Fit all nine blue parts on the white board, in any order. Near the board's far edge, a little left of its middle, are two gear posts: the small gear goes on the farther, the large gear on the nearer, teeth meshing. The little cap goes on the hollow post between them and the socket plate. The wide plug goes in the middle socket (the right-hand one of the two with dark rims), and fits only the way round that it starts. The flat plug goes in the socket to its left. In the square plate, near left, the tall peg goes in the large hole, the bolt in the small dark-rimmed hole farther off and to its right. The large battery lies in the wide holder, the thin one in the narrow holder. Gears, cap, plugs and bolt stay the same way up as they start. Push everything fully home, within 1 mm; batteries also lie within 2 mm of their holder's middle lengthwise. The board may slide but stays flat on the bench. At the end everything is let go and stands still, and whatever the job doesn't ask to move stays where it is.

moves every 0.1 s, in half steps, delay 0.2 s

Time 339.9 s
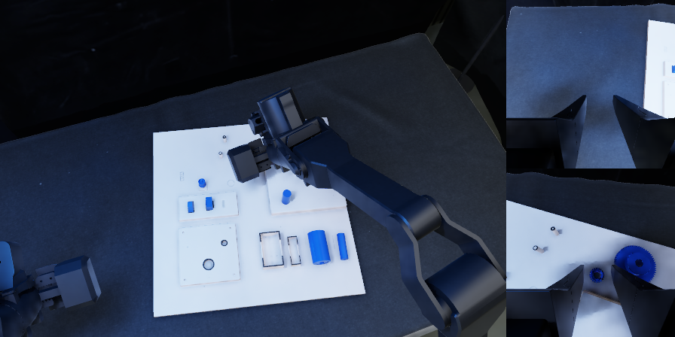C563 R505683353475581553591500542033 L421654282482582554595500531032

R500518500
R500514500
R500508500
R501504498
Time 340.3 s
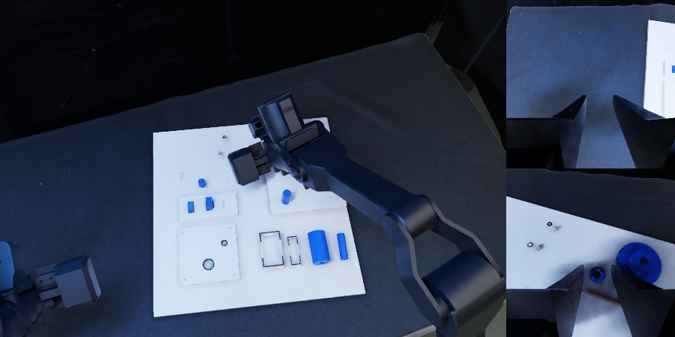C563 R505685353475581553591500542033 L421654282482582554595500531032

hold
hold
hold
hold
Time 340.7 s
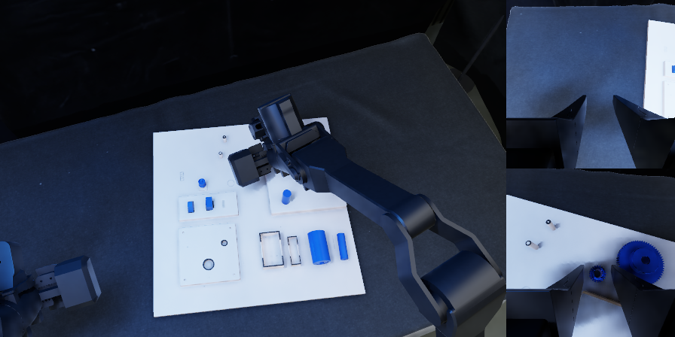C563 R505686353475581553591500542033 L421654282482582554595500531032

hold
R499500502500502500475
R499500502500502500475
R500500500500500500489
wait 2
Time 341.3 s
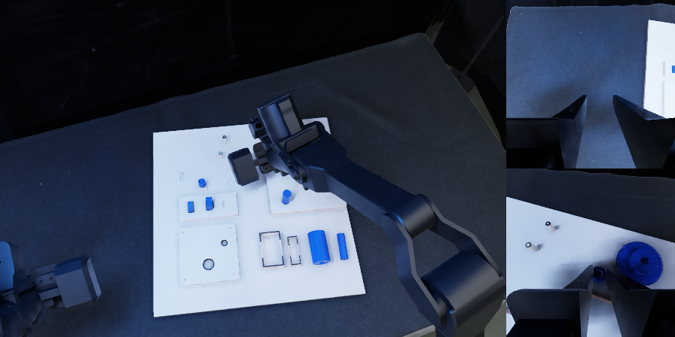C563 R505686353475581554591500541011 L421654282482582554595500531032

hold
R500492500500500500505
R501484498
R492472503
R482466507500498500500
R454470516500494500500
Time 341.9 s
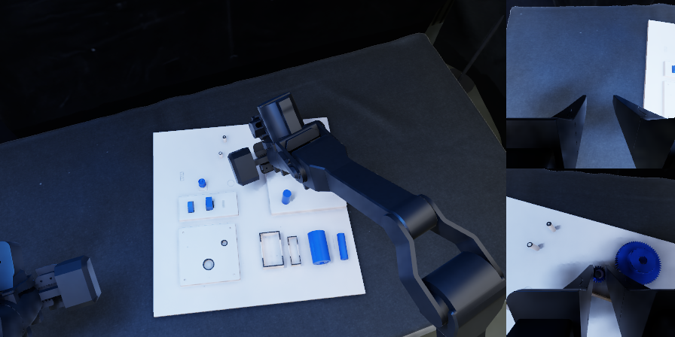C563 R504682354475581553591500542011 L421654282482582554595500531032

R430478523502490501500
R417486528502490501500
R414492529500490500500
R433496524500492500500
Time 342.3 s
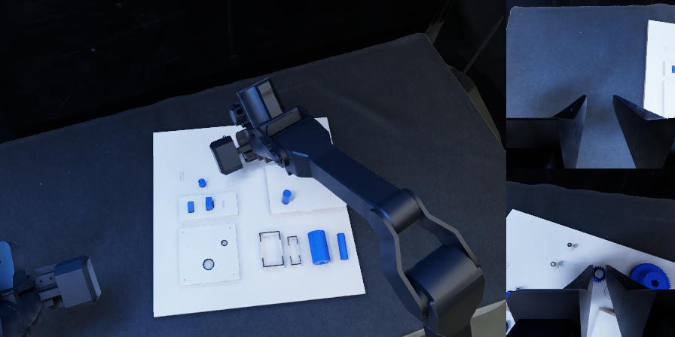C563 R492679358472581552589500547011 L421654282482582554595500531032

R452498517
R475500509
R494506504
R500508500
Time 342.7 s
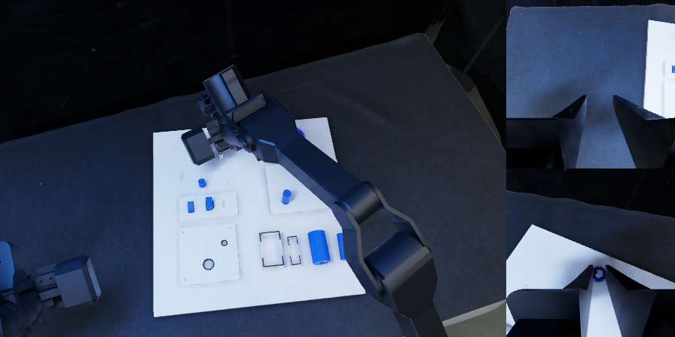C563 R482680361470581551587500550011 L421654282482582554595500531032

R501504503
hold
hold
hold
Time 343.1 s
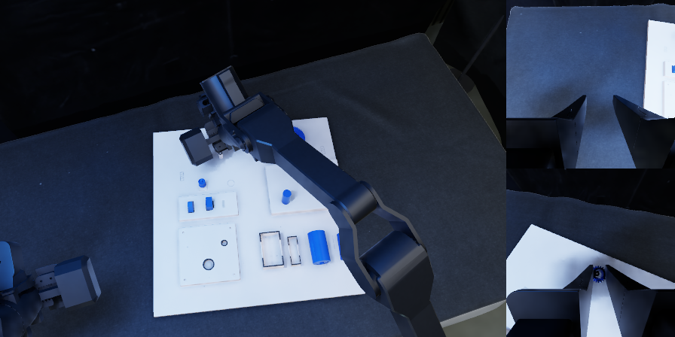C563 R482681361471581551587500550011 L421654282482582554595500531032

hold
R500502500
R498504499500498500500
R498506499
R502506501
R500506500
R500506500
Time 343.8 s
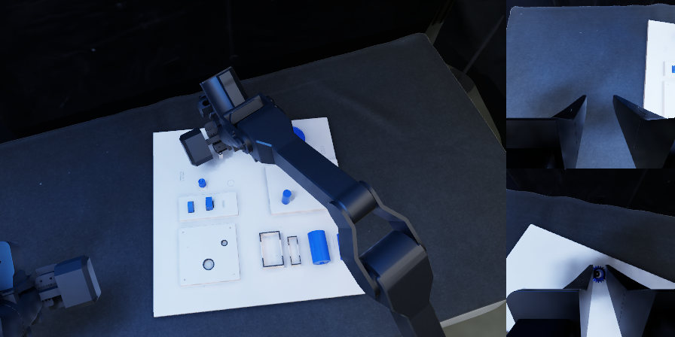C563 R482682361471581551587500550011 L421654282482582554595500531032

R500506500
R499508502
R499508502
R500506500
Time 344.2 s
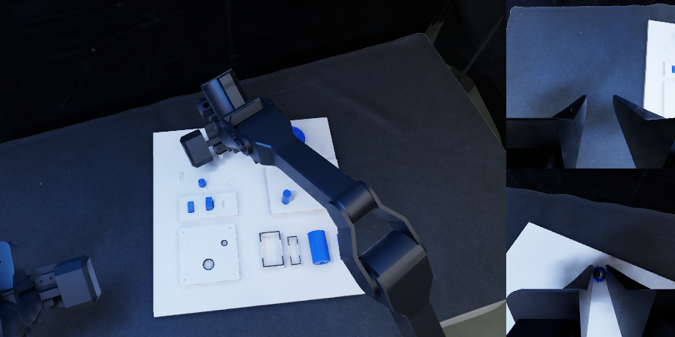C563 R482683362471581551587500550011 L421654282482582554595500531032

R500508500
R500508500
R502508501
R500508500
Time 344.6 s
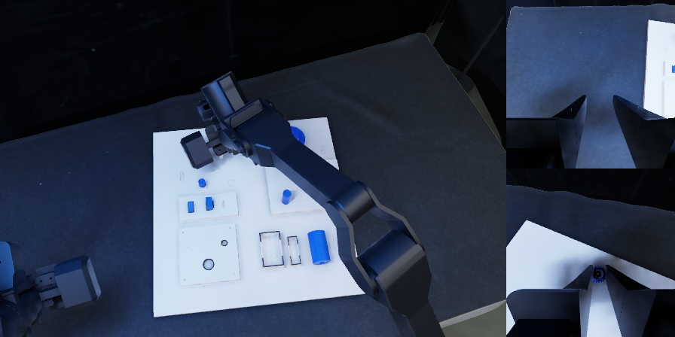C563 R482684362471581551587500550011 L421654282482582554595500531032

R500506500
R501506498
R503506499
R503508499
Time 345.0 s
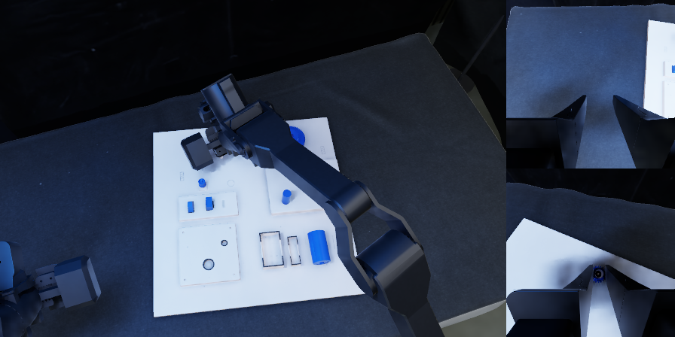C563 R482686362471581551587500550011 L421654282482582554595500531032

R501508498
R503504499
R501506498
hold
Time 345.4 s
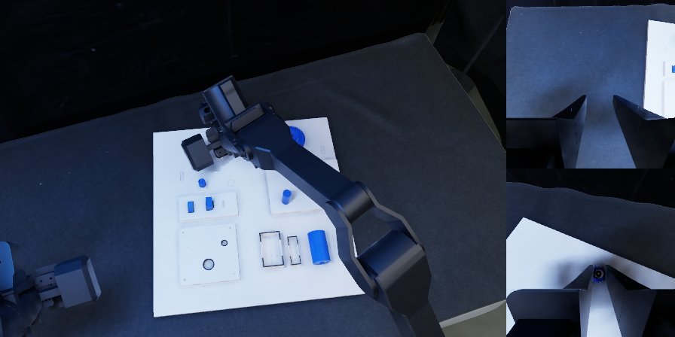C563 R482686362470580552587500550011 L421654282482582554595500531032

hold
R501504498
R503504499
hold
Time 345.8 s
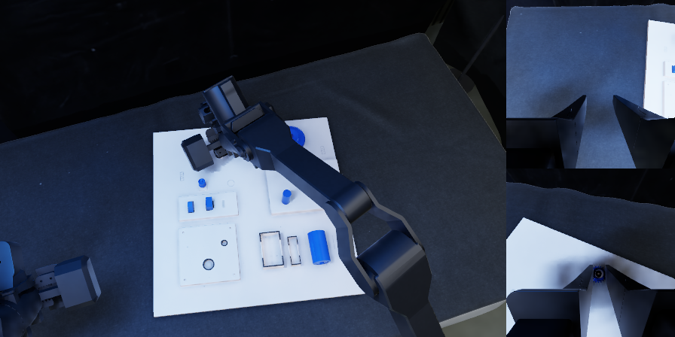C563 R482686362470580552587500550011 L421654282482582554595500531032

hold
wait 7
R499498502500500500537
R499494502502500501537
R501492503502500501525
